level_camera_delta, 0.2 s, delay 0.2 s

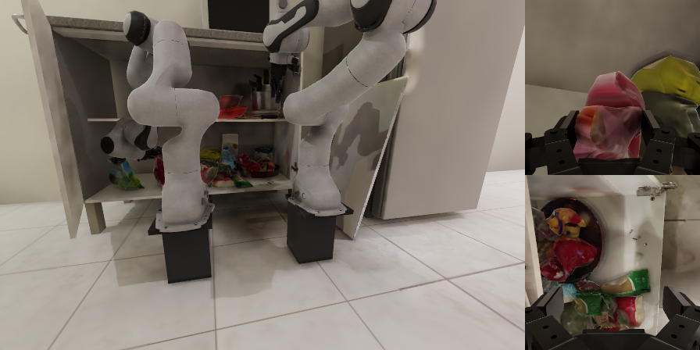R 61 -100 1094, -9 93 36, 20 37 -91, 85. L -579 188 1186, 15 27 95, 93 -35 -5, 53. Camera 353, 0 25 97, 100 0 0

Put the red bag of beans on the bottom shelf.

R500500500500500500501 L499501502502500501532
